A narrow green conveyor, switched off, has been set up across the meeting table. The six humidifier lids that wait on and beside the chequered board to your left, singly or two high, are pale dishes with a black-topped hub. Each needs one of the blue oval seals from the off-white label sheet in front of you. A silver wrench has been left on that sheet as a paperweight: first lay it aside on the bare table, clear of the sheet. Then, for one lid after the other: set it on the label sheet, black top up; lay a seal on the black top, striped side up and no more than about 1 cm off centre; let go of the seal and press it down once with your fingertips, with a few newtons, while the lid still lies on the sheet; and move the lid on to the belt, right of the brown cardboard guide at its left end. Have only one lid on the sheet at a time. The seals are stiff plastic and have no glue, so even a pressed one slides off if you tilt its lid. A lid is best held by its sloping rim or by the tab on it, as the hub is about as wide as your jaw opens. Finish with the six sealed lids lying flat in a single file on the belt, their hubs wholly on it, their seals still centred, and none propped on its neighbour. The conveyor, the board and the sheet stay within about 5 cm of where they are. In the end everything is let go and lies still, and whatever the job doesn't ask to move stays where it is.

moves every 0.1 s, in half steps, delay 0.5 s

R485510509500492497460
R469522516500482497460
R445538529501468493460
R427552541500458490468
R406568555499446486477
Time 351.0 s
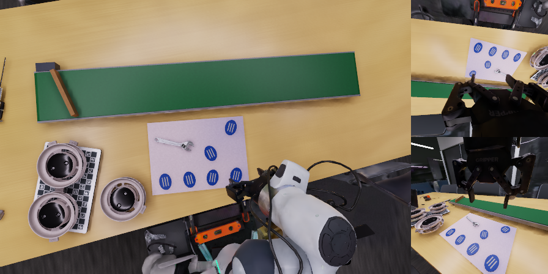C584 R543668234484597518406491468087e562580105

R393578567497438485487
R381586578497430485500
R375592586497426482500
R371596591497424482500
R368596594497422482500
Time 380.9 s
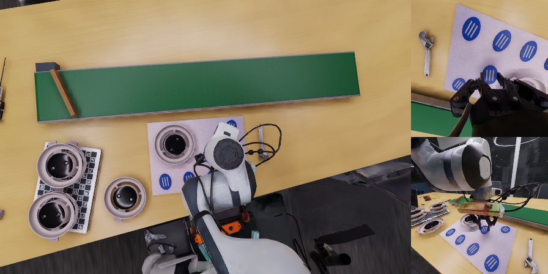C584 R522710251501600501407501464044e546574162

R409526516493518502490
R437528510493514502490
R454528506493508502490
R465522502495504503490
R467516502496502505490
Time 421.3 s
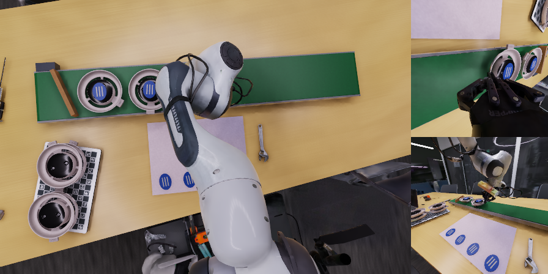C584 R486703305455589500411455496005e529597196

hold
hold
hold
hold
hold
hold
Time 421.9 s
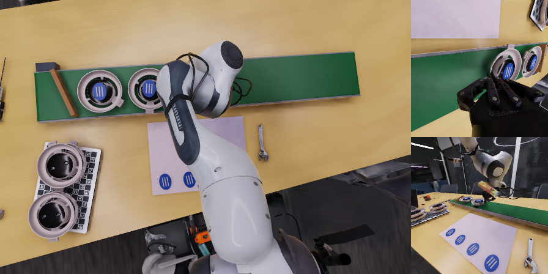C584 R485703305454589499411454498005e529598196

R503502497500498500535
R503500497500498500535
R503500497500498500533
R503498497500498500525
R511476499500498500516
R520458501500498500507
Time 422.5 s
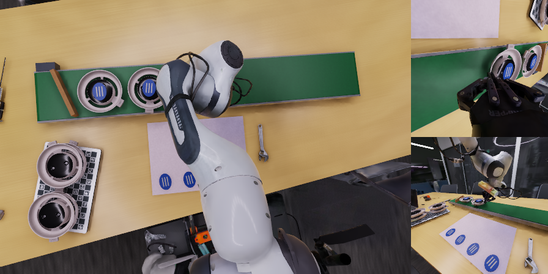C584 R485703306454589499411454499005e529598197

R526430490
R529408477
R490412440
R451424405
R413454373
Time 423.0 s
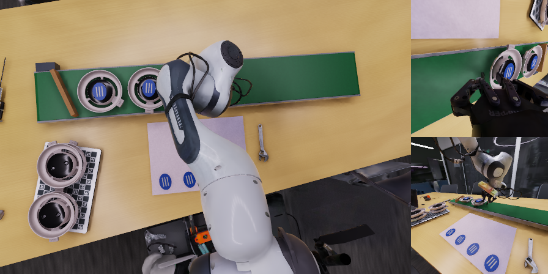C584 R486704306454589499411454499040e530598197

R391478356
R385494353
R388500356503504497500
R394500358504504498500
R401498362505506497500
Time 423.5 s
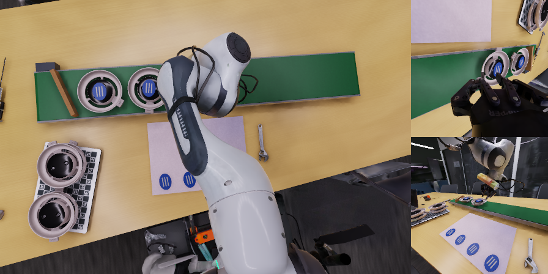C584 R484691302453588498412453498040e532592191

R405496364505506497500
R403494366505506497500
R402494367504504498500
R402494370506504499500
R409498378507504498500
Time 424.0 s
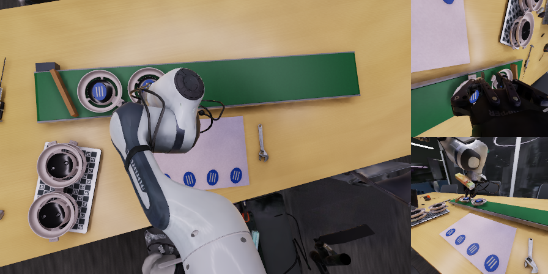C584 R458690278453588495412453498040e528585179

R414502385507506498500
R425514405505506497500
R436526424504504498500
R459538456506504499500
R473552483506504499500
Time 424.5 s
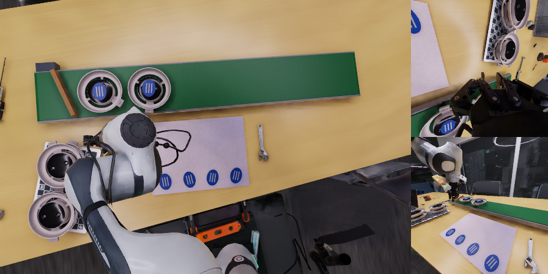C584 R434689254453588495412453498040e526581170

R491544498506506499500
R499528504506506499500
R499510504504506501500
R497500503503506503500
R497496503503504503500
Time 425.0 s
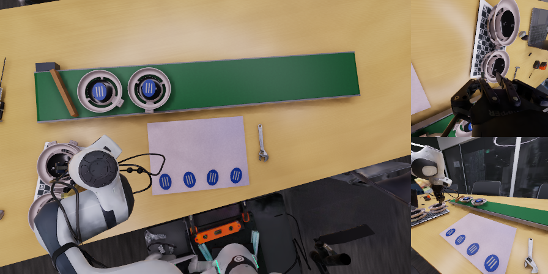C584 R417693237454589495411454497040e521582166

R499496502503504503500
hold
hold
R503502497
R505502497
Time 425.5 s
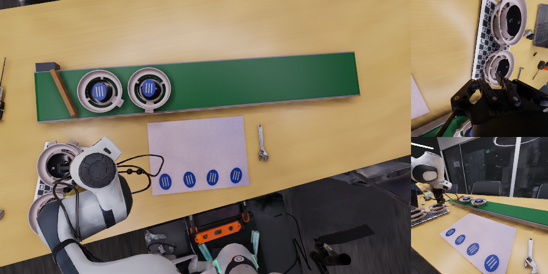C584 R417697238455589496411455498040e519583167

R507504498
R507502498
R504500498
R504498498
R501496498
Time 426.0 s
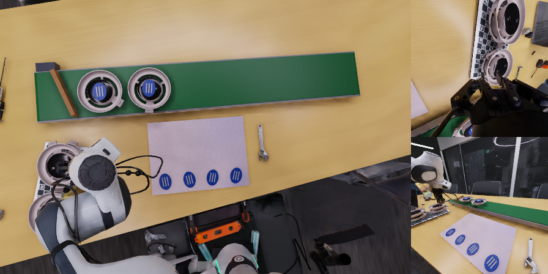C584 R416696238454589498411454498040e519583167

R501496498
R501496498
R501496498
hold
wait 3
R493516499
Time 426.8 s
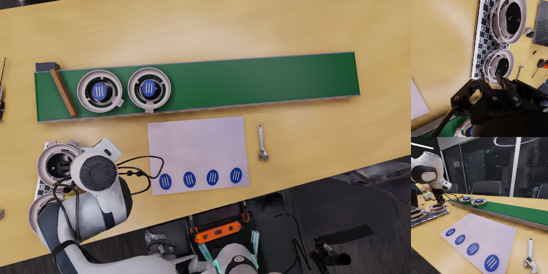C584 R417697238454589498411454499040e519583167

R487530500
R482542500
R475550502
R472550506
R471544507
R473530511
R476518514
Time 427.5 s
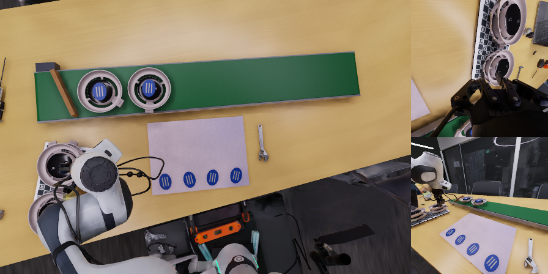C584 R417698237454589498411454499040e519583167

R477510515
R479508513
R479508513
R480508512
R483508512
